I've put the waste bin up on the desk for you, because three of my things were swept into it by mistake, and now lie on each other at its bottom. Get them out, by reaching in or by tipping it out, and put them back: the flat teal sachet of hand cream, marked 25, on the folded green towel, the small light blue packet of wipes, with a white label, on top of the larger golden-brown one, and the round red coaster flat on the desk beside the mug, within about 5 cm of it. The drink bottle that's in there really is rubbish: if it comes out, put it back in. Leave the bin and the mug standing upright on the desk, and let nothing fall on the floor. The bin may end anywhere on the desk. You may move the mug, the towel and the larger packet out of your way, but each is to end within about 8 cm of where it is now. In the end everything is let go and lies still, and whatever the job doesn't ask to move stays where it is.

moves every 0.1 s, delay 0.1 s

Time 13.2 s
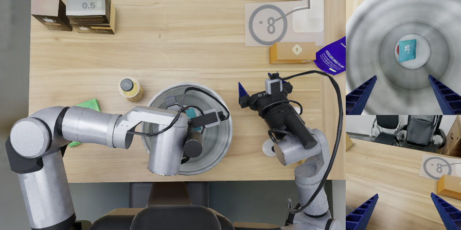C586 R573728294475558578595500530104e606701180 L512712256519597516527510404102e438648249

L501566495499502504500
L499566496
L498566499
L499560500
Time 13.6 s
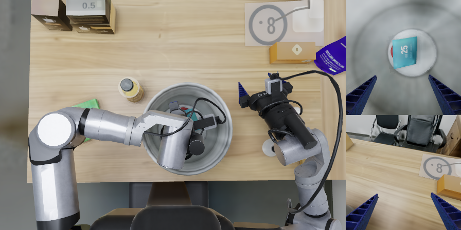C586 R573728294475558578595500530104e606701180 L513739255515598515525511404102e441662249

L500554501e503537494
L500542503e503531493
L500534501
L501521503
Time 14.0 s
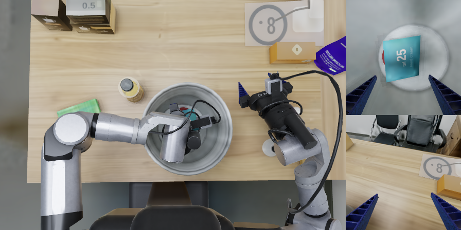C586 R573728294475558578595500530104e606701180 L513759256515598515525511404102e442675247

L500514501
L500506501
L499502500
hold
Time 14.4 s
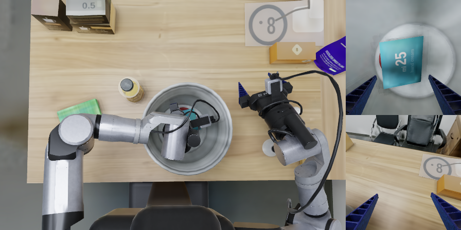C586 R573728294475558578595500530104e606701180 L514764256515598514525510404102e443677247

hold
Le503486504
Le507472507
L498499503e511466507
Le514465505
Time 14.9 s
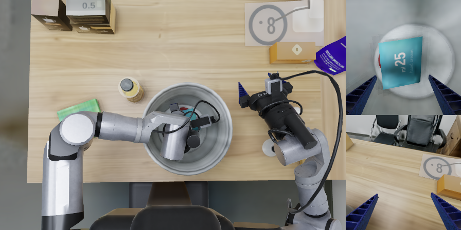C586 R573728294475558578595500530104e606701180 L514764256515598514525510404102e445672248

Le517461504
Le516465502
L497499503
L498500501
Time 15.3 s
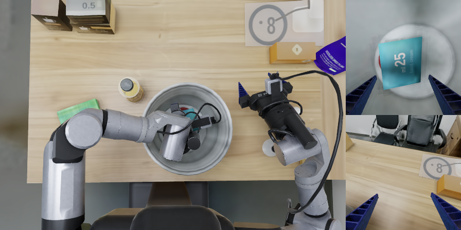C586 R573728294475558578595500530104e606701180 L514764256515598514524511403102e449663249

hold
hold
hold
hold
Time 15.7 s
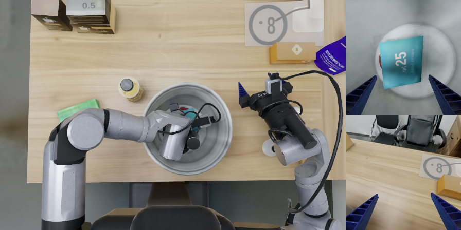C586 R573728294475558578595500530104e606701180 L514764256515598514525511404102e450660249

hold
hold
hold
hold
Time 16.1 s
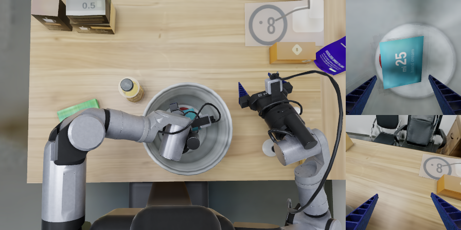C586 R573728294475558578595500530104e606701180 L513764256515598514525511404102e451659249

L500502501
L500504502
L500506503501499500500
L500504502
L500504501e497511500
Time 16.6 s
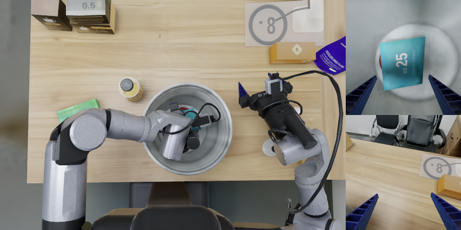C586 R573728294475558578595500530104e606701180 L514765257514598515525511404102e451660249

L500505502e496514499
L501506502
L501505503501500500500
L501505502
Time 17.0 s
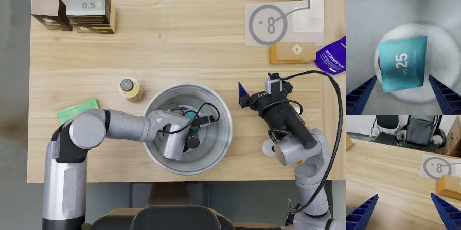C586 R573728294475558578595500530104e606701180 L514767257514598515526511404102e450664249

L500506501
L499507502
L500507501e498512499
L499506501e497513498
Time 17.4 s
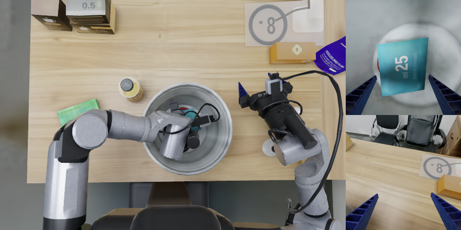C586 R573728294475558578595500530104e606701180 L514770258514598516525512404102e451666249

L501504500
L501503501
L501502501500500500494
L500501501500500500494
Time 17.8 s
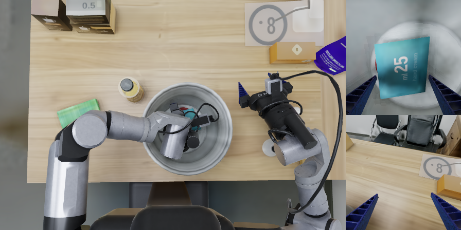C586 R573728294475558578595500530104e606701180 L514771258514598516525512404101e450668248

L500500501500500500488
L500500500500500500488
L500500500500500500488
L500500501500500500488
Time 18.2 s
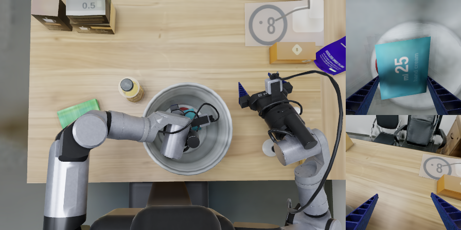C586 R573728294475558578595500530104e606701180 L514772258514598516525512404089e450669248

L500500501500500500494
L500500500500499500494
L500500500500500500494
L500500500500500500504
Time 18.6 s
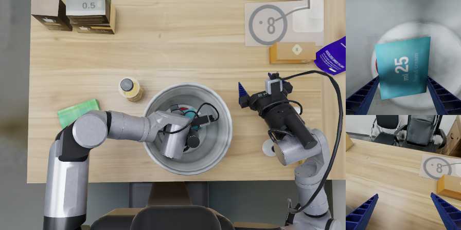C586 R573728294475558578595500530104e606701180 L514772258514598516526512404089e450669248

hold
hold
L499494499
L498488499
L498480499
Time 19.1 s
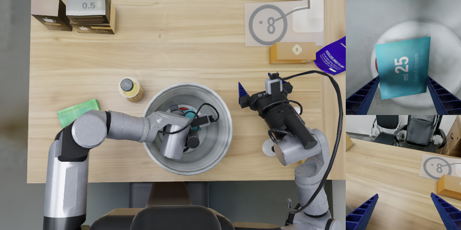C586 R573728294475558578595500530104e606701180 L513770257514598516526512404089e450668248

L498475499
L498465499
L498457498
L499444499
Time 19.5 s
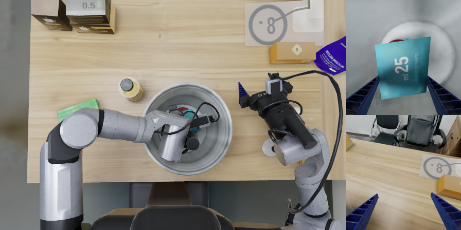C586 R573728294475558578595500530104e606701180 L512759257513598515526511404089e447660249

L500436499
L501431501
L501432501
L500432502
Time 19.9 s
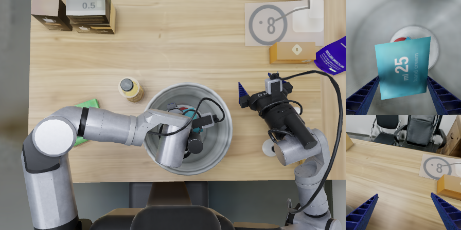C586 R573728294475558578595500530104e606701180 L511733256513598515526511404089e442645248

L498432502500500499500
L492433502500499499500
L487434503500498499500
L468450502499498499500
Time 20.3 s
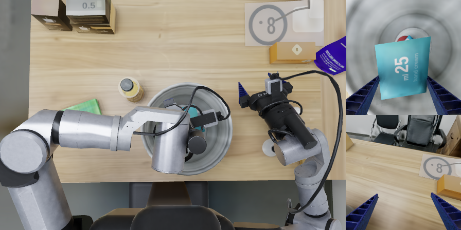C586 R573728294475558578595500530104e606701180 L508706256513598514527510404089e436632244

L451465502499497498500e450497488
L438485500498497499500e441507484
L437498499
L434506499498499500500
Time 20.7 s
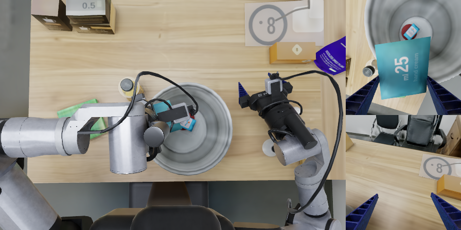C586 R573728294475558578595500530104e606701180 L487694257515598512530507405089e417630238

L435509498498498500500
L439519498
L442528498498498499500
L447539498
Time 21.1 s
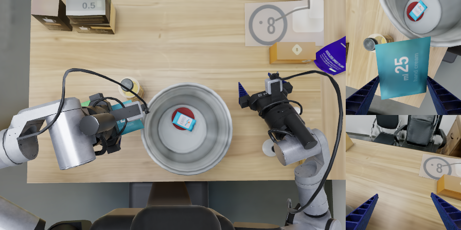C586 R573728294475558578595500530104e606701180 L461699257515598511532505405089e395634224

L452547499
L459554497498499500500
L462557497498498500500
L464558496
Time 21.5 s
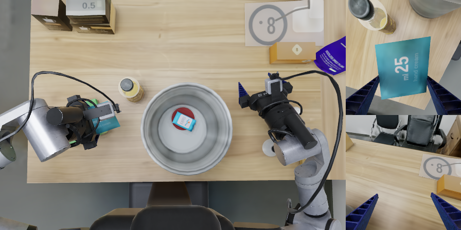C586 R573728294475558578595500530104e606701180 L442719258516598510533505406089e384639212

L464558496497499500500
L464557496497498500500
L463557497498497500500
L466552497
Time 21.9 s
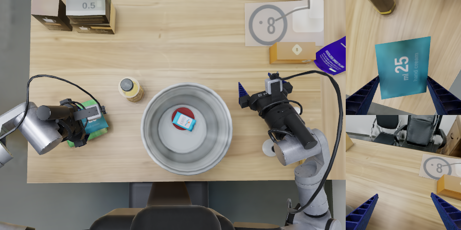C586 R573728294475558578595500530104e606701180 L428742258516598509534503406089e381645208

L469547497
L476538499
L480530498
L487519500
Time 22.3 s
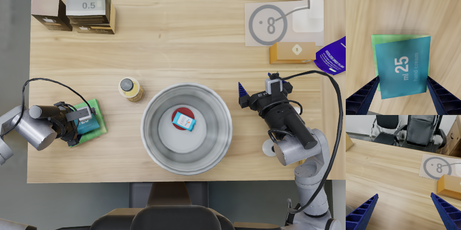C586 R573728294475558578595500530104e606701180 L417760257516598508535502406089e380650208

L491513499
L497506500
L498502499
hold
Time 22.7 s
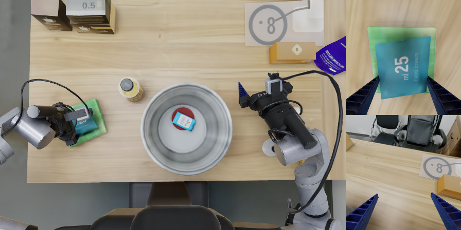C586 R573728294475558578595500530104e606701180 L414764257516598508536501407089e380652208

hold
L501503500
L501505500
L502506500
L501504500
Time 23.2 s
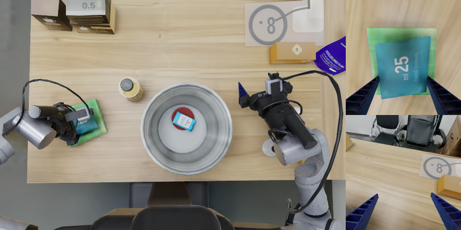C586 R573728294475558578595500530104e606701180 L414765257516598508535502406089e380653209

L501504500
L500506499
L500506499
L499505499
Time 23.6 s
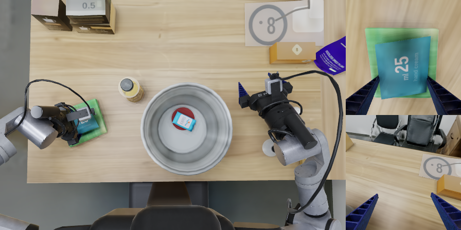C586 R573728294475558578595500530104e606701180 L415767257516598508535502406089e380654210

L500505500
L500505500
L500504500
L499504500
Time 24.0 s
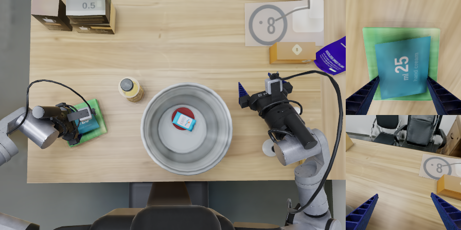C586 R573728294475558578595500530104e606701180 L415769257516598508535502406089e380655210

L499504499
L500504499
L500505499
L500505500
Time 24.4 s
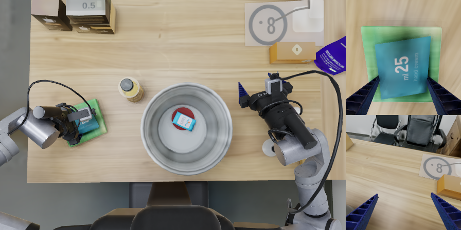C586 R573728294475558578595500530104e606701180 L415770257516598508535502406089e381656211

L500504499
L500500500
hold
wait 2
L500500500500500500515
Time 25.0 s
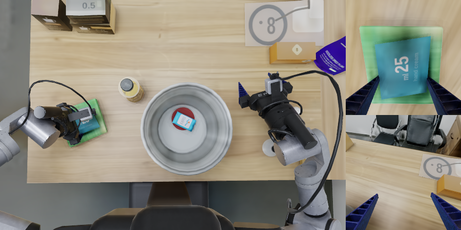C586 R573728294475558578595500530104e606701180 L415771257516598508536502407089e381657211

L500499500500500500515
L500500500500500500511
hold
hold
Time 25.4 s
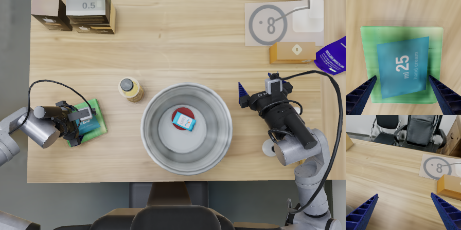C586 R573728294475558578595500530104e606700180 L415771258516598508536502407102e381656211

hold
R498494498499499499460 L500493499
R496488497497497498460 L500486499
R491471495495493497470 L503468503501500500494
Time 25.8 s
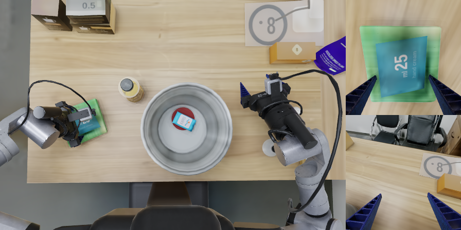C586 R573727293475559576595500531081e607698182 L414769257516599507536501407103e380655210

R488459492493491495489 L507454507501500499494
R482447489491488493500 L519445516503499495488
R477444484489486492500 L528443520504499492488
R471448480489485490500 L532442523505499492488
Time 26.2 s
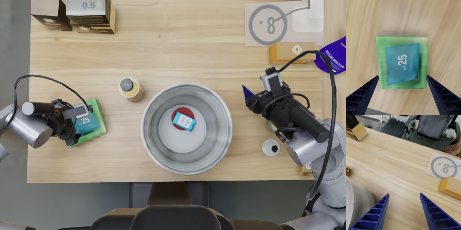C586 R566711288469571563589499545061e614684194 L419751259520598508537500407091e380647207

R464458474489484489500 L532443523505499492488
R457471469490484488500 L533443523505499492488
R454480467491485487500 L531443523505498492488
R451490463491484487500e474462546 L534445524505498491490
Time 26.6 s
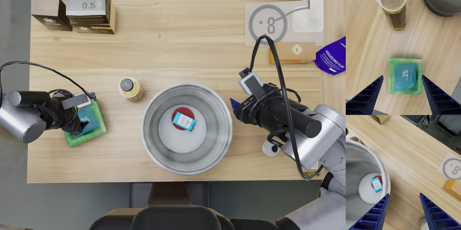C586 R550696276469585542577496564061e612665215 L433728267532594513539500408074e380642206

R449496462491484488500e466467545 L535446525505498491494
R455513465491483486500 L538459525504498493500
R457525467490481485500 L540471526504498494500
R471543477492484485500e461501530 L535484521503500495500
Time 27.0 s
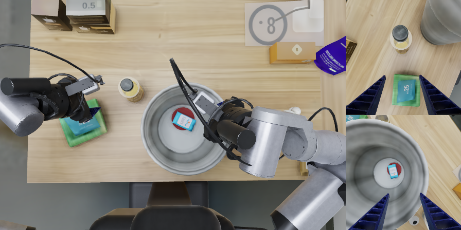C586 R530698261479595522558494581061e599656233 L448710276542589519542500409067e383640211

R485556488494486486500e473506517 L529490518503500496500
R495564492494488487500 L519495512502499497500
R497564494495490490500 L513496508
R499565495497494494500 L505497506
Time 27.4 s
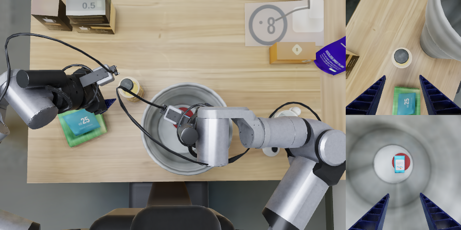C586 R523720256493599512540492591061e586661242 L459707282546586521543499410067e387641217

R500564496498499498500e500520497 L502498503
R501558496e502515496 L500498502
R504551498 L500498501
R502541497 L500499501
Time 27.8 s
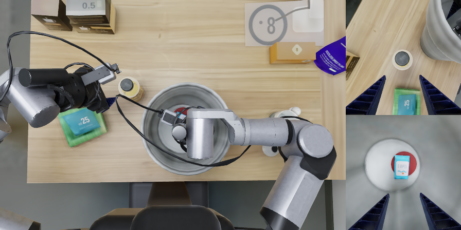C586 R523745256496599510537492593061e585670241 L460707282546586522543500410067e387641218

R502533497 L500499501
R501522499 L501498501
R500514498 L501499501
R499506499
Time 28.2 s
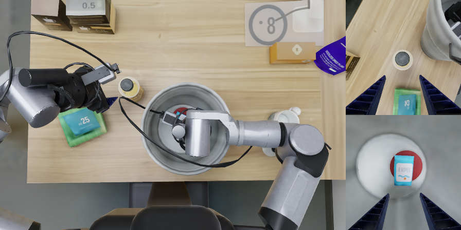C586 R523757255496599510537492593061e584676240 L460707283546586522543500410067e387641218

R500503499
hold
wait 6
Re499486505
Re496472510
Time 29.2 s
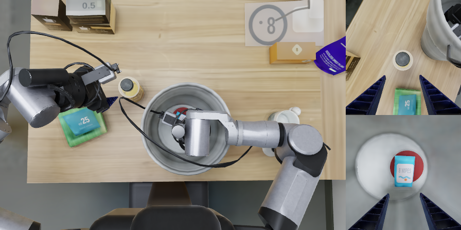C586 R523758255496600509537493593061e584676240 L460707283546586522543500410067e387641218

R502498503e494465511
R502499501e492464511
R502499501e489460510
R503499501e487460509
